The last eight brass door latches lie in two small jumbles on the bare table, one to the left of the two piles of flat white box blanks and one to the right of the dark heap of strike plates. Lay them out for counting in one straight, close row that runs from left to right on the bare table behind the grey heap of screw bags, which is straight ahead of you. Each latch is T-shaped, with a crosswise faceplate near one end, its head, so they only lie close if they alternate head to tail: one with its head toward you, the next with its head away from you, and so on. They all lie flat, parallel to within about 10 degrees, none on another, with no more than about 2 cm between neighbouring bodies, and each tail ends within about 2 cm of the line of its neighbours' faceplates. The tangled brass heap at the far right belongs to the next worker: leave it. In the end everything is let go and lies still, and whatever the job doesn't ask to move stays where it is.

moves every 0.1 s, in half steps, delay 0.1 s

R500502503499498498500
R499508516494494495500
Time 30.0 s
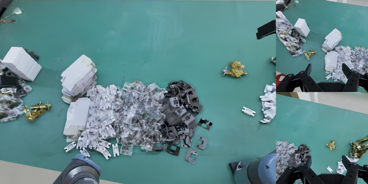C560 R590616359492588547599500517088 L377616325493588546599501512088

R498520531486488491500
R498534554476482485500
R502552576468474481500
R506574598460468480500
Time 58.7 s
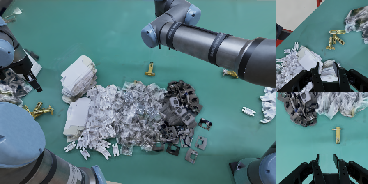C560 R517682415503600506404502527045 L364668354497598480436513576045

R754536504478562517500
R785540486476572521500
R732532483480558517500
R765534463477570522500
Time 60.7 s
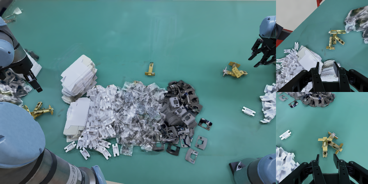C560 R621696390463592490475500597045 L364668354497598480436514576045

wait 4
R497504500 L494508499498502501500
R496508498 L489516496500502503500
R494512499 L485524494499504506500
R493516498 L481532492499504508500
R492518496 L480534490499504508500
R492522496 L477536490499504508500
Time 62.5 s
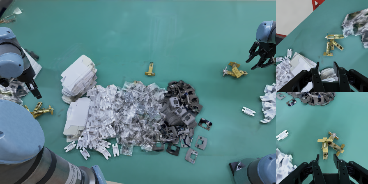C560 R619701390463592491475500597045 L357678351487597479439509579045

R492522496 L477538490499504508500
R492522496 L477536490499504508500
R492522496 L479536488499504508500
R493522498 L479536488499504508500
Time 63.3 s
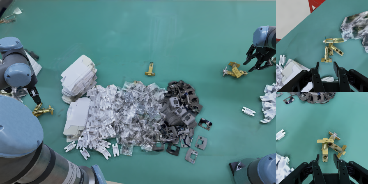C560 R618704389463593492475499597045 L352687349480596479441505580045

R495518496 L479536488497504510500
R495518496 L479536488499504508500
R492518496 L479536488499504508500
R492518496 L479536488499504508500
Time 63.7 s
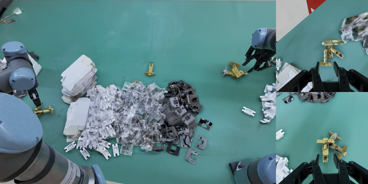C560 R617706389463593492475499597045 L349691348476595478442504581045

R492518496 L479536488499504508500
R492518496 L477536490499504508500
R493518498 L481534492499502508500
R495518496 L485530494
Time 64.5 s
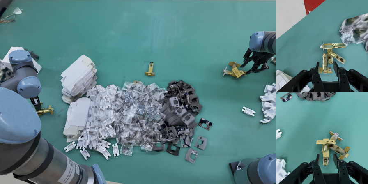C560 R616709389463593492475499597045 L345698346470593478443501582045

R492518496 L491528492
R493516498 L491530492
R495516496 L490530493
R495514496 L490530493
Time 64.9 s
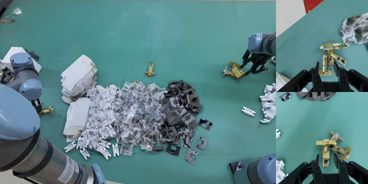C560 R615711389463593492475499597045 L344702345470593478443501582045

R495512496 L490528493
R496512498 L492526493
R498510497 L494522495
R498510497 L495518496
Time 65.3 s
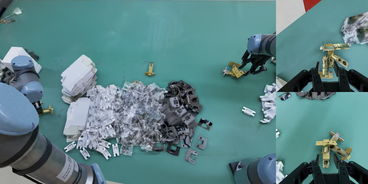C560 R615712389463593492475499597045 L343705344470593478443501582045

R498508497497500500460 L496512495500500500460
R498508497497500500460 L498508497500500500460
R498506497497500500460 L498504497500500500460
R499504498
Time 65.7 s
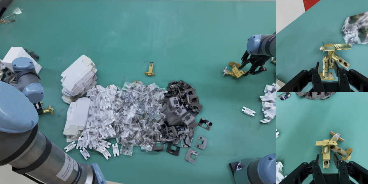C560 R614713389463593491475499597041 L343706344470593478443501582040

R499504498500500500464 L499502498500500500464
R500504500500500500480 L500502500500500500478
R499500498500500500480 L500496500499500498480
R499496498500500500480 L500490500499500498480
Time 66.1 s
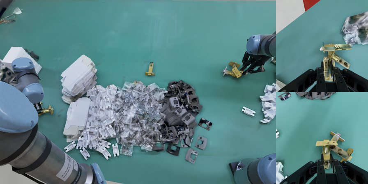C560 R614713388463593491475500597021 L343706344470593478443501582020

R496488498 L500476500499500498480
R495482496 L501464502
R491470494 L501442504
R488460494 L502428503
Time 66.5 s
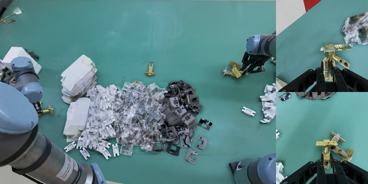C560 R614712388463592490475500597021 L343705343471593477443502582020

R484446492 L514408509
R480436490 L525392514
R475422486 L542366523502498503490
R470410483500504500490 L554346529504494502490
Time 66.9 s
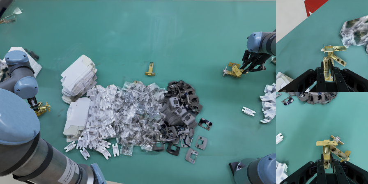C560 R612707387463593490475501597021 L344695344471593477443502582020

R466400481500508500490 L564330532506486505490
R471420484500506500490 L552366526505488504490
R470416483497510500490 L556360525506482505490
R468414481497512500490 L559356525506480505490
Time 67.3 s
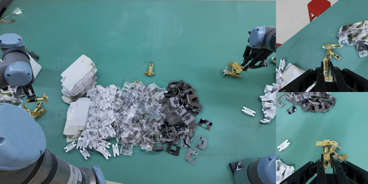C560 R609697385463593490477501597021 L350677347470593478440500580020

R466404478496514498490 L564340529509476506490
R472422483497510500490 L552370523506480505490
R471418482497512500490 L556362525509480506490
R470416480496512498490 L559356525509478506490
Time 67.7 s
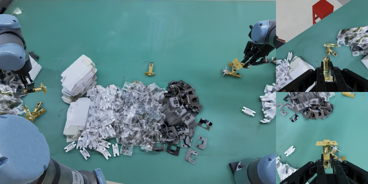C560 R604686382463593490482503598021 L358659351470593478432496574020

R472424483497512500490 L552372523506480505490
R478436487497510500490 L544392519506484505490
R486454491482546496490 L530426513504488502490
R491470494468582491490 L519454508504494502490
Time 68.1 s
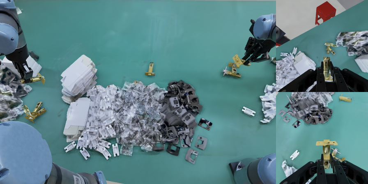C560 R601678380463593490488506599021 L364645353470593478427493568020

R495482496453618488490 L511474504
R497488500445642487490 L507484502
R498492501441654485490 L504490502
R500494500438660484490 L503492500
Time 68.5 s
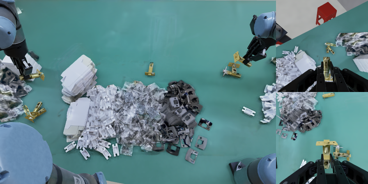C560 R601677380463593490537524589021 L365643354470593478426492567020

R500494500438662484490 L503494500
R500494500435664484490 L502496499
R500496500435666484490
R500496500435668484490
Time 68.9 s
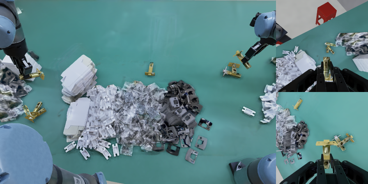C560 R601676380463593490584537539021 L365642354470593479426492567020

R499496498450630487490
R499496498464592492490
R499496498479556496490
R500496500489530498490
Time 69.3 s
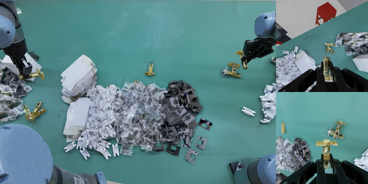C560 R601676380463592490592535486021 L365642354470593479426491567020

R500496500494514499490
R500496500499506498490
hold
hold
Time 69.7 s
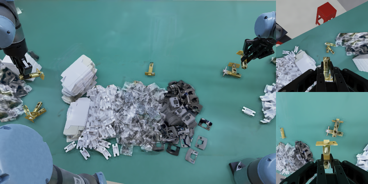C560 R601676380463592490592534479021 L365642354470593479426492567020

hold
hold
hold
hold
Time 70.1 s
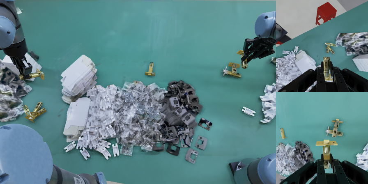C560 R601676380463593491592534479021 L365642354470593479426492567020

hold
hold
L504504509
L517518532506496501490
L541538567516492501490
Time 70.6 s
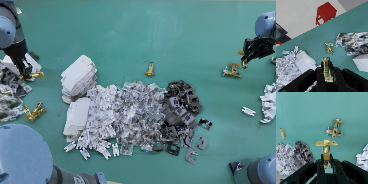C560 R601676380463593491592534480021 L365642354470593479426492567020

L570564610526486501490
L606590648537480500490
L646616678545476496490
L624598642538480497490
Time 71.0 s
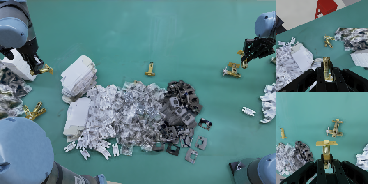C560 R601676380463593491592534480021 L372649366471595486423485562020

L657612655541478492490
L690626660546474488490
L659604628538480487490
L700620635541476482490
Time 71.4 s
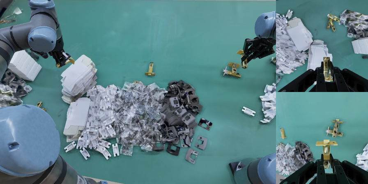C560 R601676380463593491592534480021 L393665387474597502416477549020

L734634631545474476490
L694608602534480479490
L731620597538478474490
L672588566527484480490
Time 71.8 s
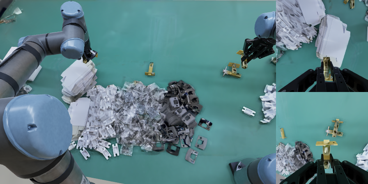C560 R601676380463593491592534479021 L418679402482597516410477537020

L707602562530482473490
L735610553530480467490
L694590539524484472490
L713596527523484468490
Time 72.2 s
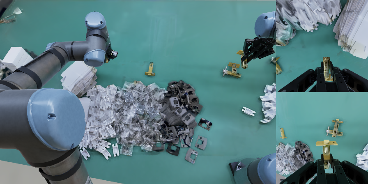C560 R601676380463593491592534479021 L439689409489596526406482528020

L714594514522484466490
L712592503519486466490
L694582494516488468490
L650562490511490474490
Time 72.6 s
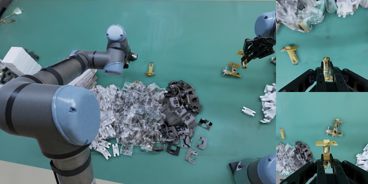C560 R601676380463593491592534479021 L464701412500594535402493520020

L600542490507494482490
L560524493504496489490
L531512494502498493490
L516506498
